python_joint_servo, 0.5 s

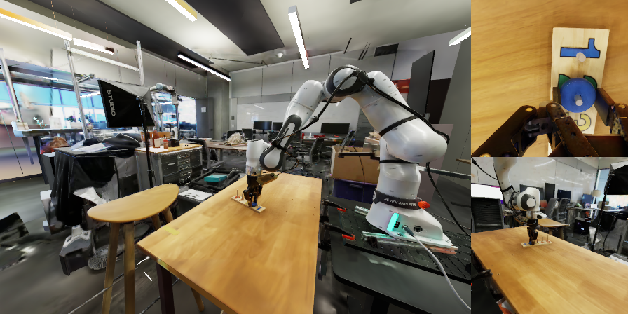R joints 4 32 6 -121 -7 154 29, 566 100 26, 1 0 -100, 25 97 0, 38. Camera 253 811 442, 50 -84 -20, -86 -52 1
arm.servo_j([0.069, 0.563, 0.097, -2.109, -0.120, 2.684, 0.514])
arm.gripper.move(0.038)

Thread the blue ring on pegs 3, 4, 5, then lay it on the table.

arm.servo_j([0.020, 0.483, 0.143, -2.112, -0.089, 2.580, 0.475])
arm.gripper.move(0.000)
